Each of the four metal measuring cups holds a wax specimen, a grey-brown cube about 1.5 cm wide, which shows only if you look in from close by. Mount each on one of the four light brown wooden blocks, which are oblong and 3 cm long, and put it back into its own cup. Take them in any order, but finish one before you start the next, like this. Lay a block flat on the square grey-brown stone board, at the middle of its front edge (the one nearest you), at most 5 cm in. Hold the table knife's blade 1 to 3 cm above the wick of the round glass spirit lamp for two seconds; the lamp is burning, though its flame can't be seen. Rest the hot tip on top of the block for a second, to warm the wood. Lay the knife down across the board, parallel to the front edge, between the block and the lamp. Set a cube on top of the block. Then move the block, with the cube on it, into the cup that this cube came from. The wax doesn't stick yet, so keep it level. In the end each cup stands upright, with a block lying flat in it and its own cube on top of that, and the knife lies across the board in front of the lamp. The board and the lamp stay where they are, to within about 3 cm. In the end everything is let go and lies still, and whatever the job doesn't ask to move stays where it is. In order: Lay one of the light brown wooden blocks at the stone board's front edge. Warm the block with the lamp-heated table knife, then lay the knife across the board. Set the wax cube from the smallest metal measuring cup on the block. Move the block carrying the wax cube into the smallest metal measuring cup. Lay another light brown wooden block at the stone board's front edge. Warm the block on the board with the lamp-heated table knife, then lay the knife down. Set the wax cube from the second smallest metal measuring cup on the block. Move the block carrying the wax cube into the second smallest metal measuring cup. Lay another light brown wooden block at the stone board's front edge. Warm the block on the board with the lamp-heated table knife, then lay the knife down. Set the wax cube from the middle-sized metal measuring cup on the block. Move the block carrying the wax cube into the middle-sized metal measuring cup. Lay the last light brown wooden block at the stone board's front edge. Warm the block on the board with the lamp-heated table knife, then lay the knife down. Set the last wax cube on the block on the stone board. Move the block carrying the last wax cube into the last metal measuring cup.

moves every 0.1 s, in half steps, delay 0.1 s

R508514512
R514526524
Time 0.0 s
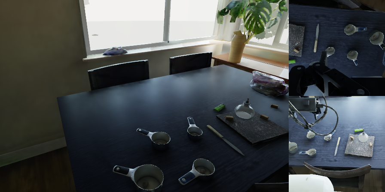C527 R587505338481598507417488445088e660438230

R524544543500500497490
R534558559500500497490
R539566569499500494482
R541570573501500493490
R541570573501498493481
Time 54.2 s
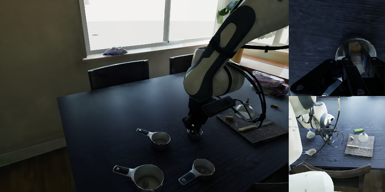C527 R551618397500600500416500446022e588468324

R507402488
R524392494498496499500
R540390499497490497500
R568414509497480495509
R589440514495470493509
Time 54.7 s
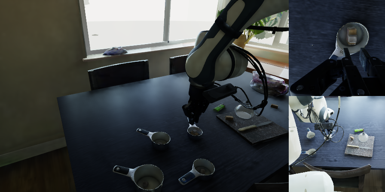C527 R551603401497600502418499443024e592461323

R606464520495462493516
R610480521495458493509
R606488520495456493507
R598488519495456493500
R593486520497456495500
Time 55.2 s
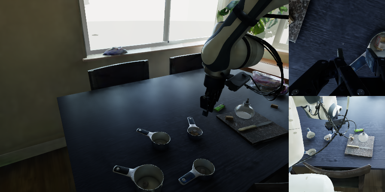C527 R567601409498600502431500427041e600458325

R590486520495456496500
R589486524495456496500
R589486527495454496500
R588494529497454495500
R585504529497454495500
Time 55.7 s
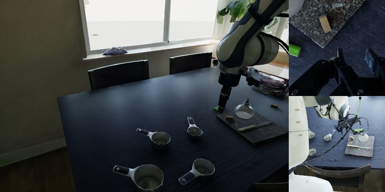C527 R584601416498600501452501412041e609458330

R570528525497456495500
R554544519495460496500
R535550514495468496500
R521552509498478496500
R509548508498486496500
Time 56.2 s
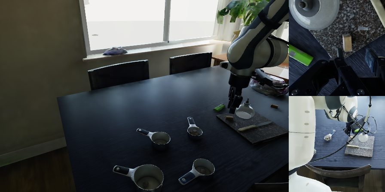C527 R596606420498600500474499403041e615462335

R504540508501490496500
R504534508501494496500
R504522508501494496500
R505512507503496497500
R505504507503496497500
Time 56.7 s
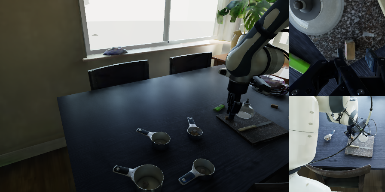C527 R596612420499600499476499403041e615466338

R506500505
R505500504
R505506504
R503512503
R502514501
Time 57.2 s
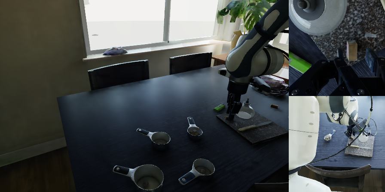C527 R597613421499600500478500403041e615467338

R502516501
R502518501
R502516501
R502514501
R503508503
